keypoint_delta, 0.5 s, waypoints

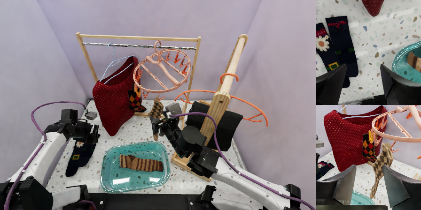R -5 446 370, -49 -12 86, 87 -2 50, 52. L -384 688 403, 12 85 51, 97 0 -24, 68. Camera 851, -1 72 69, 100 1 0

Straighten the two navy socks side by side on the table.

R500500500496500498504500502 L506477506513483519505484526
